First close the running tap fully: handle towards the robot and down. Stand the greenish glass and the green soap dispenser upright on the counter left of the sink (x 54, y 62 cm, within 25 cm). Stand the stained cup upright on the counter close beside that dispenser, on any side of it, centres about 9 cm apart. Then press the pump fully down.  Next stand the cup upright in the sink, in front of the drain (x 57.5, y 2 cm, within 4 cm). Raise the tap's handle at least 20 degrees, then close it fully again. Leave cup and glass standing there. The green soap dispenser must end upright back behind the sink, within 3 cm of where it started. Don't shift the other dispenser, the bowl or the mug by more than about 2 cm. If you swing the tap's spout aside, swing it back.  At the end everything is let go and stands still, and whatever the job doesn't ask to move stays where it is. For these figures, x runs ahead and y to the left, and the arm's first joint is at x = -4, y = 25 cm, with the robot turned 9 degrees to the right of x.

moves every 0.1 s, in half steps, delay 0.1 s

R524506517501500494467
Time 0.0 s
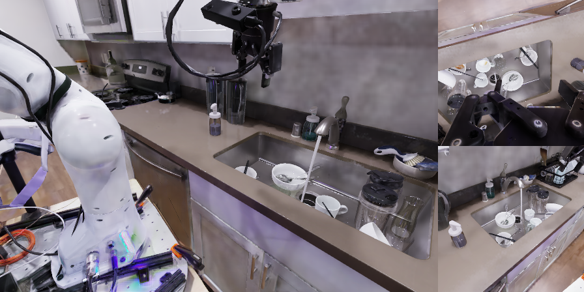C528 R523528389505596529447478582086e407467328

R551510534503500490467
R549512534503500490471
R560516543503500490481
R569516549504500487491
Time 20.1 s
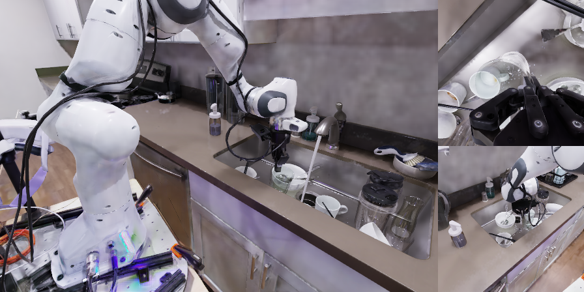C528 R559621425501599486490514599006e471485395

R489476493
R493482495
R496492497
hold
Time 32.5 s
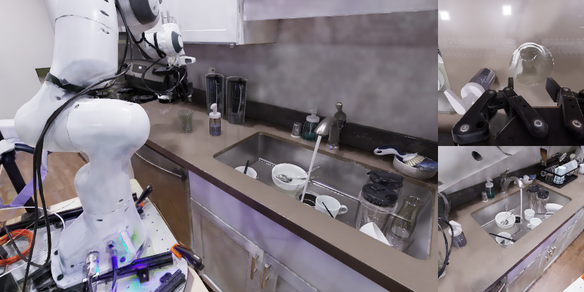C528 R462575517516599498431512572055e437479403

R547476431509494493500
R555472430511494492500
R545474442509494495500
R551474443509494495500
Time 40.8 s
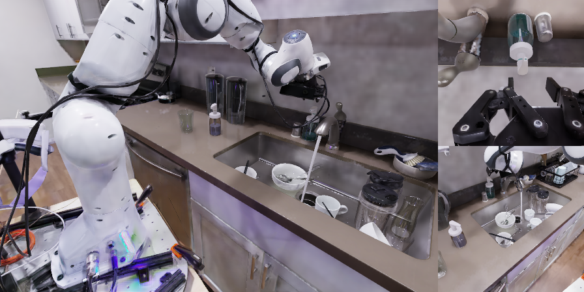C528 R605564481549572549428501570055e482489388

hold
hold
hold
hold
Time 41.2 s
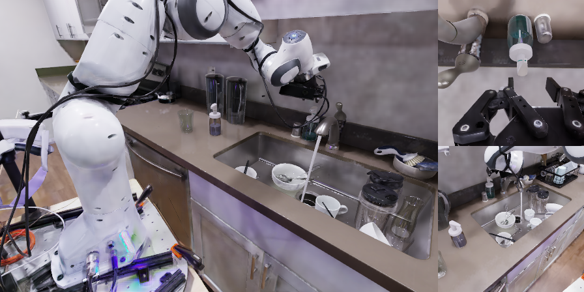C528 R604565481549572549428500570055e482490388

hold
R513518510502502500500
R525534521502504500500
R539554535
R553568548
R562572558
R567572564
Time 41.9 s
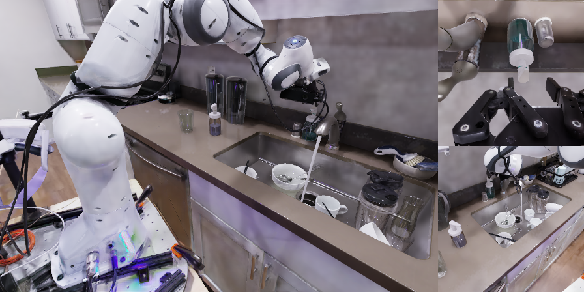C528 R607572483548573549429499570055e485494391

R565564562
R562556558
R555546553
R549540548
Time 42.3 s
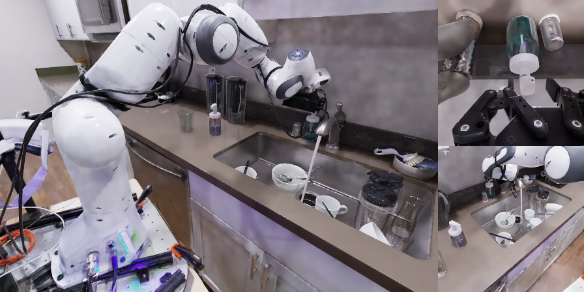C528 R612580488548573549429498571055e490505395

R539528537
R530518528
R523512523497504496460
R518508518497504496460
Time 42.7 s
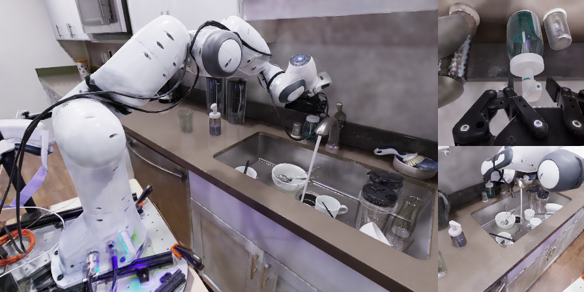C528 R615583491548572550429498571051e492511397

R515508518497502496460
R512508517498502498460
R514506514500502498468
R513500510499500496477
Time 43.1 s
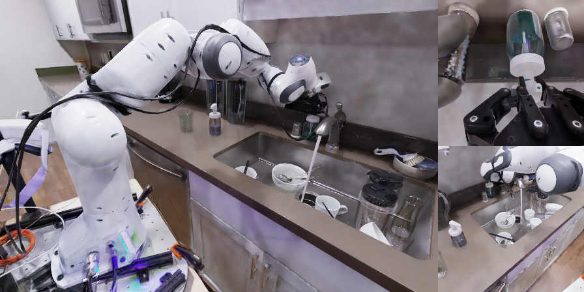C528 R616584492549573548430499572023e492513398

R509500507500500498477
R506500503500500498477
hold
hold
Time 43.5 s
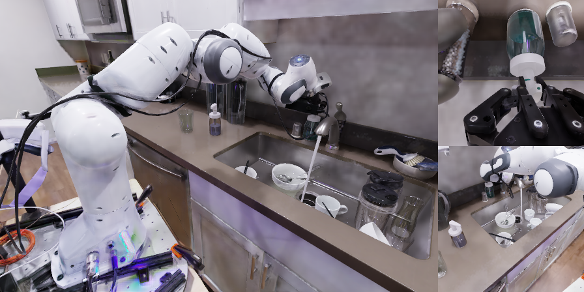C528 R617584493550572548430500572023e492515399

hold
R497500496
R492482489
R487464481
R482444474
R475424467
R474428471
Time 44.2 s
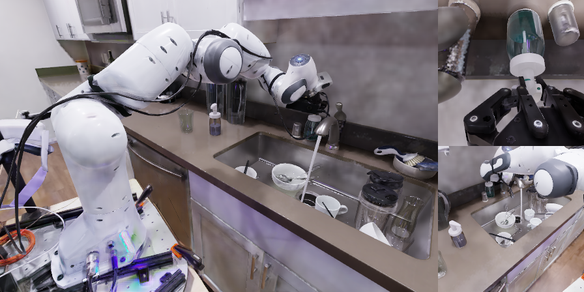C528 R618581492550572548431501572023e492514399

R473442475
R473460479
R476474483
R480478485
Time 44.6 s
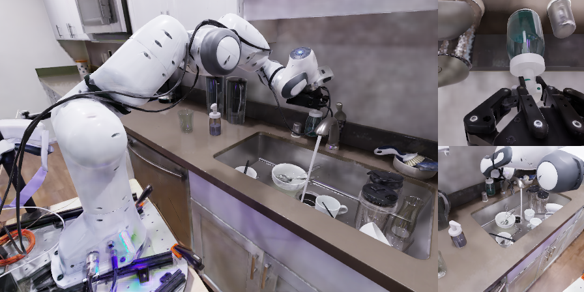C528 R617577491551572548431501572023e491509397

R480476486
R482474488
R485482490
R487494492
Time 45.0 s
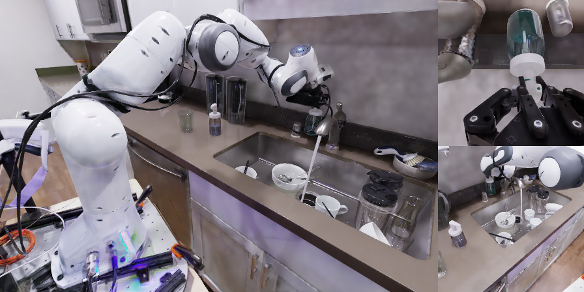C528 R616573490551572548431501572023e490507396

R489506495
R496512499
R500510502
R504504503
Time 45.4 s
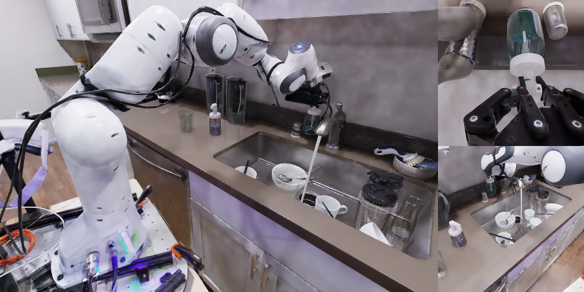C528 R614574488549573548430500571023e489504395

R507498505
R507496505
R507496505
R507496505
R507498505
R507498505
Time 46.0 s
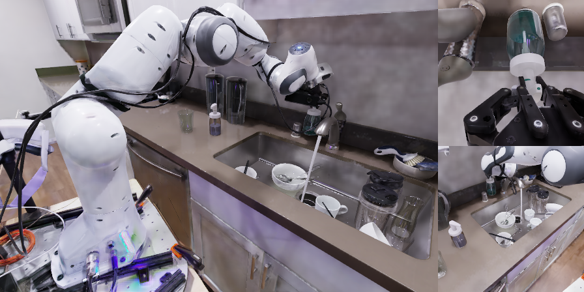C528 R614574489549573548430500572023e489504395

R507500505
R505500505
R505502505
R504502503
R504504503
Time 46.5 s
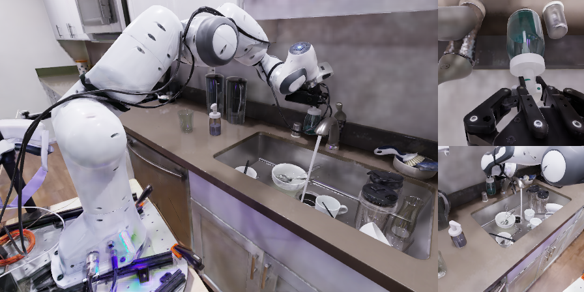C528 R614573489550572548430500572023e489504396

R503504504
hold
hold
hold
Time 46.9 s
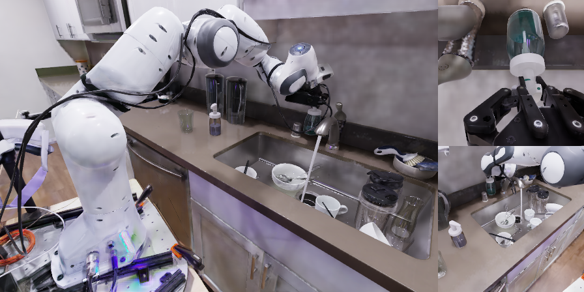C528 R615574489550572548430500572023e489505396

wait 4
R481480480
R463460463
R435432436
R406412412
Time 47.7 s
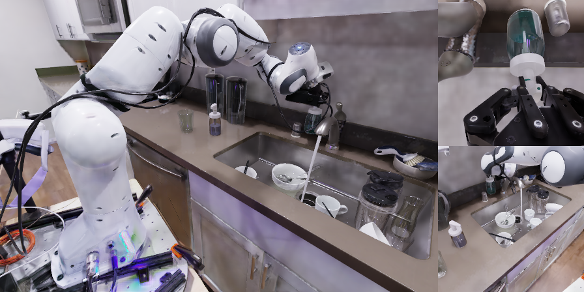C528 R614571488551570549431501572023e487501394

R383400394
R395426409497498506490
R387430404497498506490
R374436404497494504490
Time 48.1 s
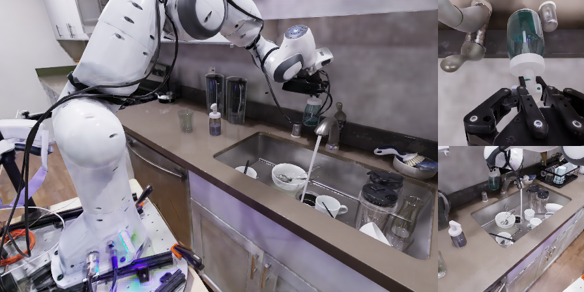C528 R605556479551570550430500572023e479486386

R362432399497492504490
R384450416495492505490
R384460429494490503490
R383474439494486503490
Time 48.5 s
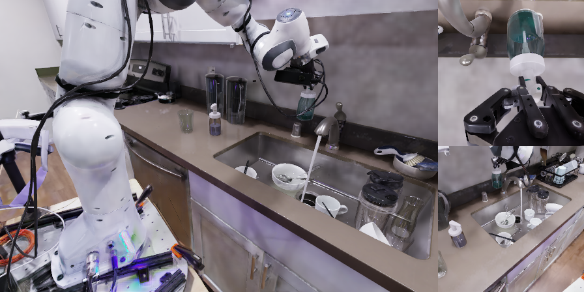C528 R593547470550570551428500569023e469474377

R378480445495482505490
R399486453497484504490
R394490458495480505490
R386494465495476505490
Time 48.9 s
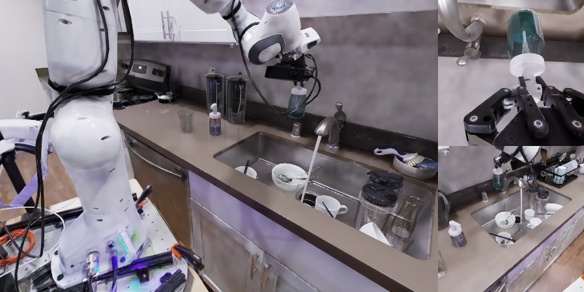C528 R581544466545570555423500564023e461468372

R377498470495472505490
R395498471497476504490
R394502478496474503490
R391506482496470503490
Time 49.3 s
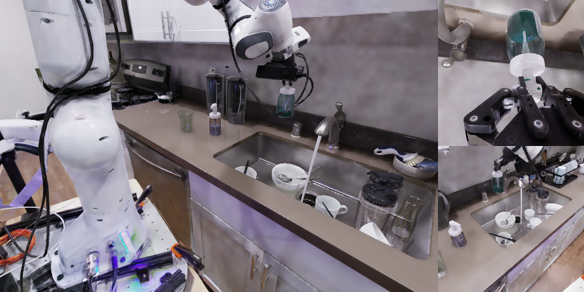C528 R568543466538570560416500554023e453465368

R381512487496466503490
R401510487496474503490
R400510489496474503490
R394510494496470503490
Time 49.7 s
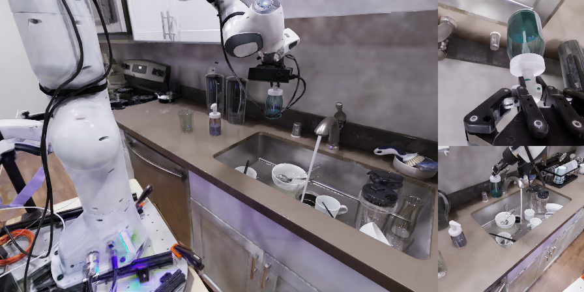C528 R557545467530571564409501541023e448463365

R385514497498466502490
R404508494498474502490
R404508492498472502490
R399510495498470502490
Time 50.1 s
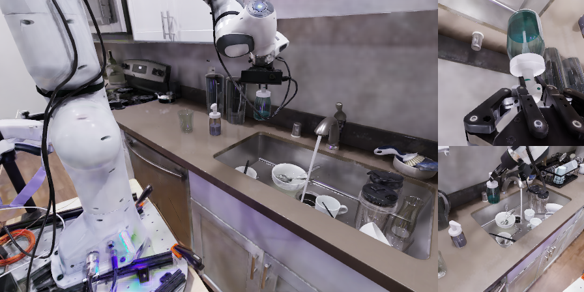C528 R545547470520571567404501527023e444462364

R387512497498466502490
R406510492498474502490
R404508492498474502490
R398510493498470502490
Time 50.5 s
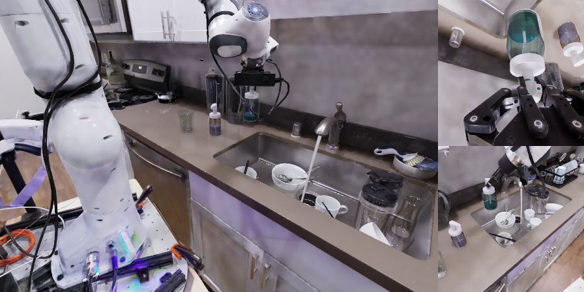C528 R533550472510572569401501513023e441461362

R389512496501466504490
R408508492501474504490
R408508492500474502490
R402508493498472502490
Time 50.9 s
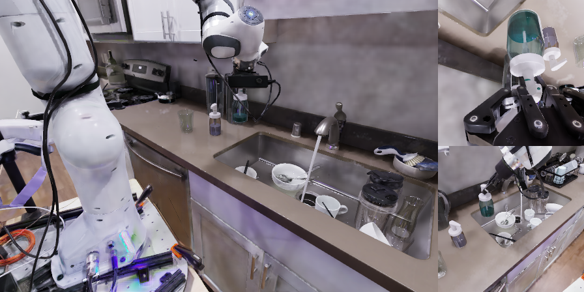C528 R522552475500572570400501498023e439461361

R391510496498468502490
R410508492498474502490
R408508492500474502490
R402510493500472502490
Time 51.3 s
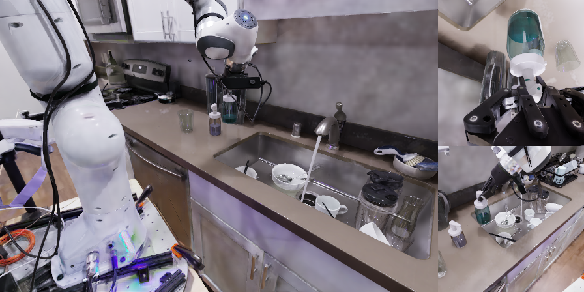C528 R509554477488572569402501482023e437461360

R392512494498468502490
R412508489498474502490
R410510492498474502490
R408512492498472502490
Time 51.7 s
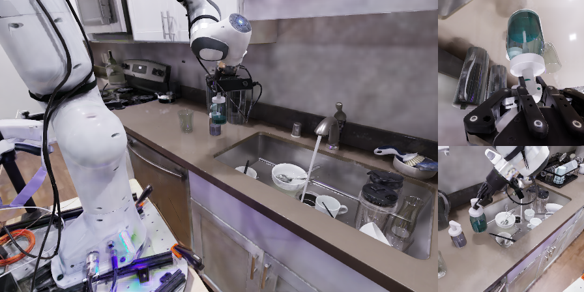C528 R498556480480572567405501470023e436461360

R396516493498470502490
R414514491498476502490
R417522497498480502490
R417532501499480504490
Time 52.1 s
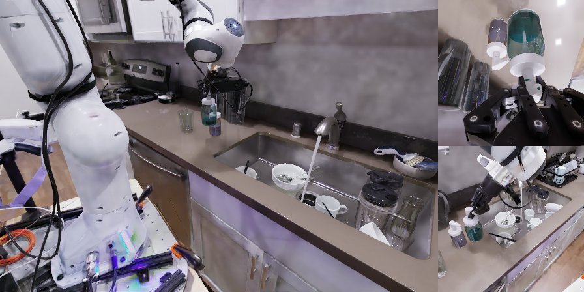C528 R485559482471572563410502457023e435461361

R412540508499480504490
R428538505499484504490
R435546511499488504490
R440554516498490502490
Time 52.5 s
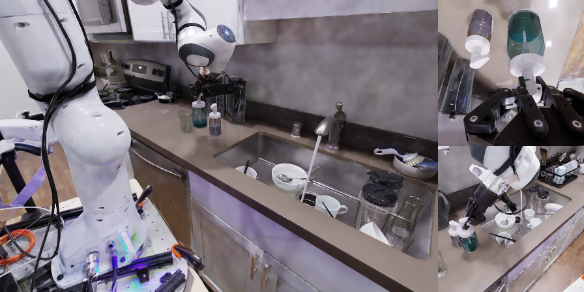C528 R476563485465571561414501450023e436461363

R438564522498492500490
R450556519
R460558515
R469554512498498500490
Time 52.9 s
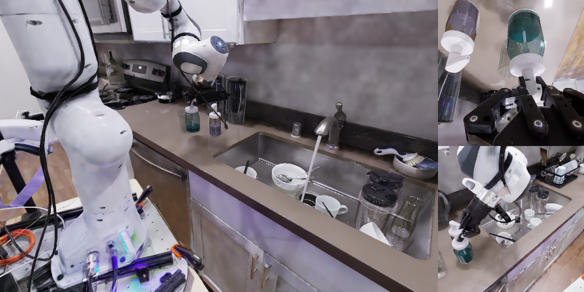C528 R467571489462571559416500446023e439462367

R477550509
R481546509
R489532506
R493526505
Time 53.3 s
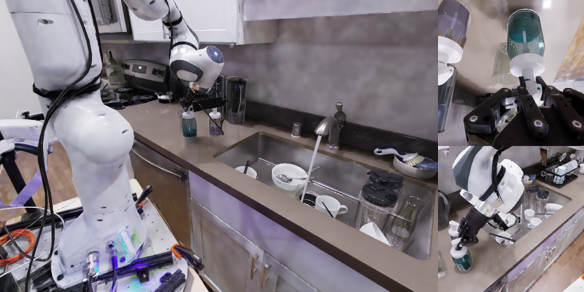C528 R464578490461571559416500445023e441463371

R498522502
R500520500
R500518500
R500518500
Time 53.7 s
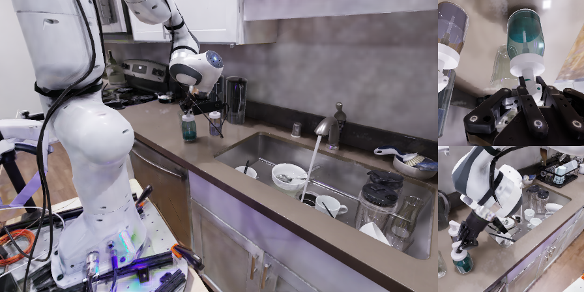C528 R464581491461571559416500445023e443464373

R498518500
R498520500
R498516498
R498512498
